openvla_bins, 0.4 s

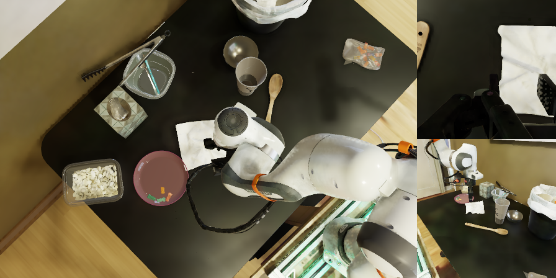R 55 18 1202, 0 17 99, -99 16 -3, 41. Camera 1326, 0 -15 -99

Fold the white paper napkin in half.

128 128 128 128 128 128 120
